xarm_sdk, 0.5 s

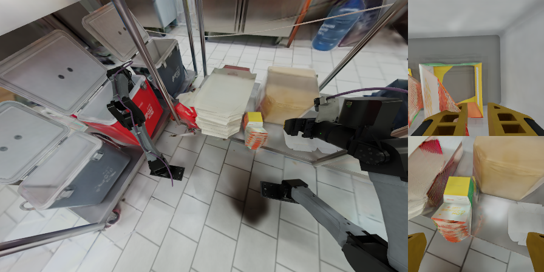R 229 -281 316, 75 13 -65, 17 -99 0, 92. L 393 627 166, 7 30 -95, 99 -9 5, 14. Camera -84 9 716, 45 17 -88, 18 -98 -10
right.set_servo_cartesian([228.6, -281.0, 315.8, -179.9, -49.3, 9.7])
right.set_gripper_position(838)
left.set_servo_cartesian([393.4, 627.0, 165.7, 176.9, -17.5, 86.0])
left.set_gripper_position(127)

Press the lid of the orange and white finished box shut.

right.set_servo_cartesian([228.6, -281.0, 315.8, -180.0, -49.2, 9.8])
right.set_gripper_position(844)
left.set_servo_cartesian([391.9, 632.0, 176.6, 177.7, -20.8, 87.6])
left.set_gripper_position(132)
